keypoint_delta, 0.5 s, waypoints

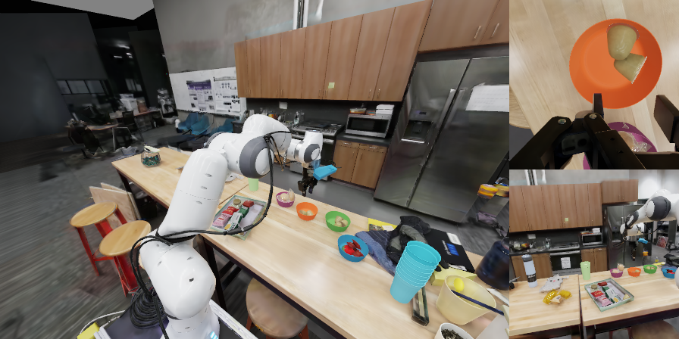R 259 553 797, -1 100 0, -83 -1 -56, 49. Camera 701, -2 44 90, 100 5 0

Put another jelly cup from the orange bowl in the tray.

R514569472509500496494501503
